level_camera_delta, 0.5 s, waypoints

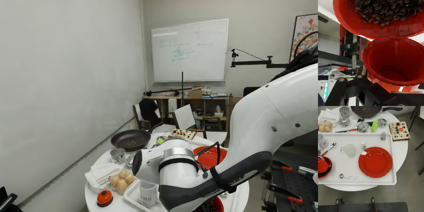R 172 466 499, 73 59 34, -41 -2 91, 81. Camera 595, -1 26 97, 100 5 0

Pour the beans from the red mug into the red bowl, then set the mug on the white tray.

R500510499498500498460
